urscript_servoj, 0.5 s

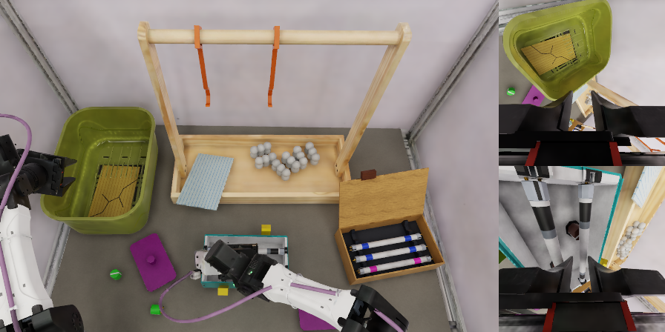R joints 59 105 74 -32 22 -40, 284 -3 91, 52 17 -84, 85 0 52, 33. L joints 24 98 112 -62 10 -61, 418 426 313, 66 11 -74, 75 -19 64, 40. Camera 4 -2 1050, 50 0 -86, 1 -100 1
servoj([1.0269, 1.8252, 1.2842, -0.5576, 0.3915, -0.6918]) # right
rq_move(160) # right
servoj([0.4217, 1.7122, 1.9560, -1.0798, 0.1821, -1.0701]) # left
rq_move(139) # left

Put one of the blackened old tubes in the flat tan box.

servoj([1.0206, 1.8628, 1.3190, -0.5463, 0.3906, -0.6876]) # right
rq_move(170) # right
rq_move(140) # left
